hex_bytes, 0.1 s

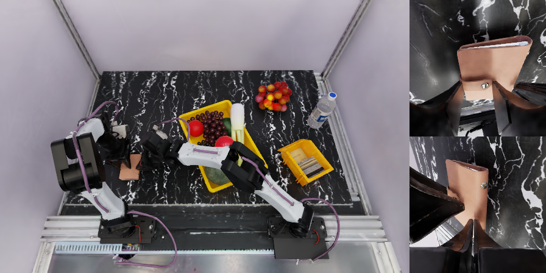R -270 917 401, -68 69 24, 71 70 0, 0. L -335 927 409, 21 98 0, 98 -21 0, 37. Camera 963, -1 86 50, 100 1 0

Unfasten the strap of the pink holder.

7FF80B808800800800FFF8067F782C8178037F3B2C
